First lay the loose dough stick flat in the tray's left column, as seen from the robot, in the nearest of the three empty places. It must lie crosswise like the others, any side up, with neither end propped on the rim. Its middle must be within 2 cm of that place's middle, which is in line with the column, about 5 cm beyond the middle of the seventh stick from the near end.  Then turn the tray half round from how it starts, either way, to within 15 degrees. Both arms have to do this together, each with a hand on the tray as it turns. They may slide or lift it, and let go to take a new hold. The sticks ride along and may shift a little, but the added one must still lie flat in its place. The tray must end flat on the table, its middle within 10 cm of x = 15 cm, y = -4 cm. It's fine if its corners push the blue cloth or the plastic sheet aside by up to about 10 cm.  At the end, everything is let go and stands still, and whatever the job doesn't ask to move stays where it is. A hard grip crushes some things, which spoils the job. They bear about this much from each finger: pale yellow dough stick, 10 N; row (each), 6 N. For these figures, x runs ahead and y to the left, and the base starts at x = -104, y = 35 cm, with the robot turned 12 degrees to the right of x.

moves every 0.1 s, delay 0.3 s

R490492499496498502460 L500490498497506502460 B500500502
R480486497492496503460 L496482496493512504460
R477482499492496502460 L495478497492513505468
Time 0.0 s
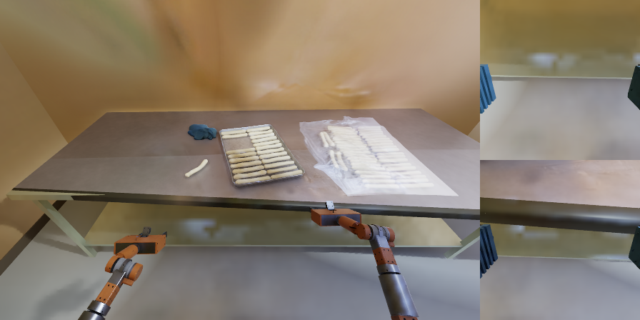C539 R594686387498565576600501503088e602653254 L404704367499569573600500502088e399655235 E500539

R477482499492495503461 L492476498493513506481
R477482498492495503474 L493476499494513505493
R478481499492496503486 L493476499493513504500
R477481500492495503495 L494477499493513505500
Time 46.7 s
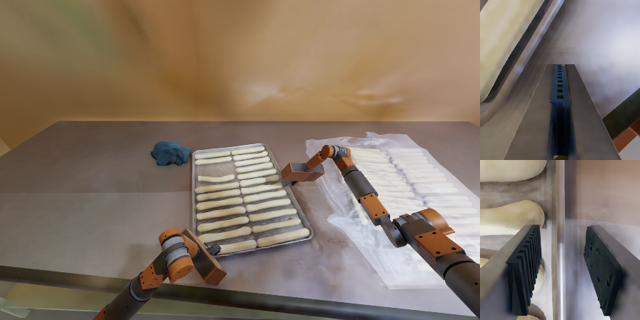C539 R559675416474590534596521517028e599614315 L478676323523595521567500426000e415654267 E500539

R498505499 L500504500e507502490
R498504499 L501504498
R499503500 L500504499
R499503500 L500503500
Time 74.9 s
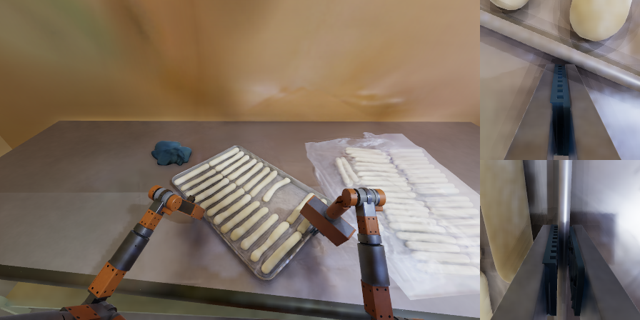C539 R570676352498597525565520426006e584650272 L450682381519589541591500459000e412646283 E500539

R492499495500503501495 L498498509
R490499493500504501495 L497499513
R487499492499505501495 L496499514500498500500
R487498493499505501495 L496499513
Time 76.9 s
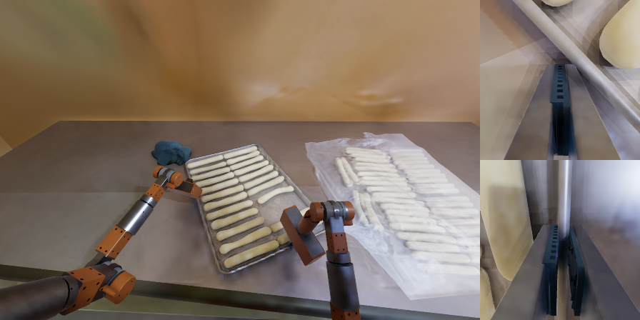C539 R547676338500598521537520409006e562650262 L443682407516589543594500465000e411634301 E500539

R486501496500506502495 L500498513
R486500496500506501495 L500498513
R488500496500505501495 L500498512
R487501497500505502495 L500498511501499499500
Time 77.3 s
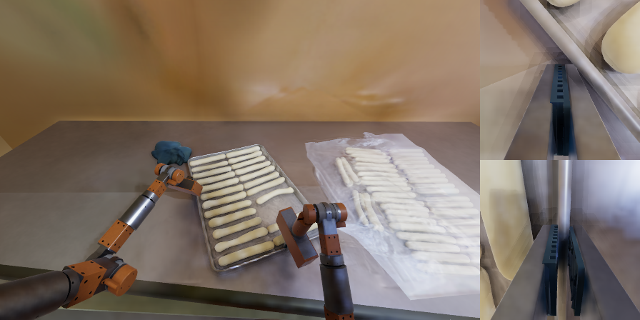C539 R542676337501598521531520407006e558649260 L442683412515589544594500466000e412631304 E500539

R486502498500505502495 L501498512
R486503497499506501495 L501498513
R489502498499505501495 L501498510
R491501499500504501495 L501498507
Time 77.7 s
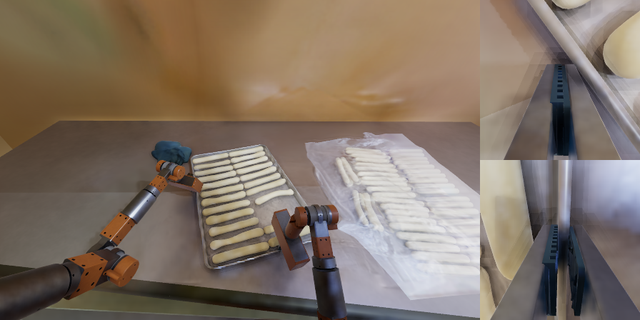C539 R537677336501598521525520405006e554648258 L442683417516588545594500467000e413627308 E500539

R496501497501502501518 L497498504
R499500495500501501518 L493498501
R501495496500501500511 L495494500
R500491498 L498490500
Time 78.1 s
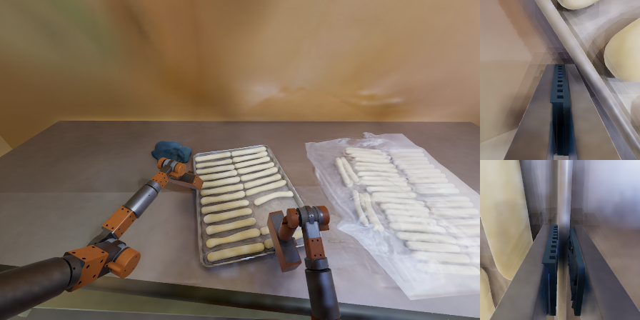C539 R533678335501598520520520404009e551647257 L442683420516588545594500467000e413624311 E500539

R500484497e502499508 L498483499
R501477496e502498511 L498477500
R512474499500500500517 L496475493504500499540
R522474500500500500517 L494473485508500498540
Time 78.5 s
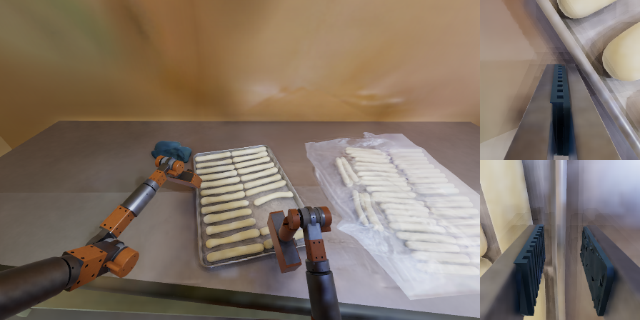C539 R532675333501598521519521404023e551647257 L441679420516588545594500466000e412624310 E500539

R526474502501500500508 L493475481508500497531
R526473502 L492477480507500497519e482521478
R515485502 L495488488504500499507e488510488
R503496502 L498498497
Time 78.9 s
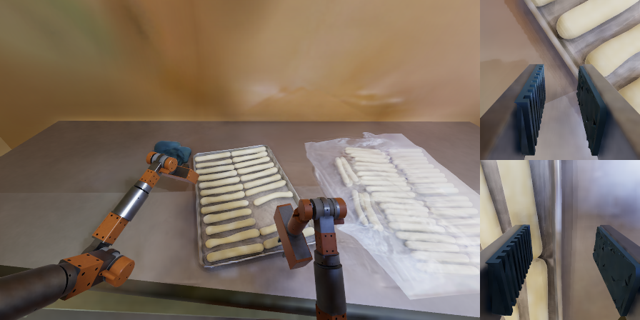C539 R538664332501598521519520404040e553646263 L440667416519584552594500466027e409629306 E500539

hold
hold
hold
hold
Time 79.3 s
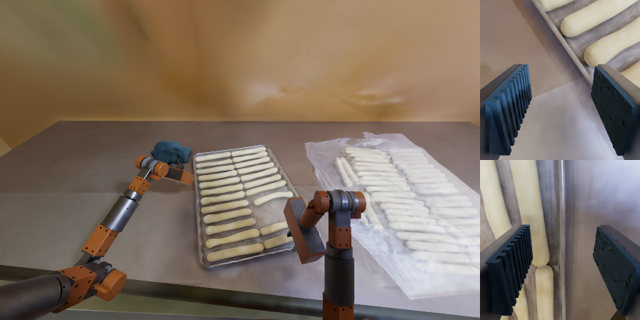C539 R544659333501598522518521404040e555646268 L437662412520581556594500466039e405633301 E500539

hold
hold
hold
hold
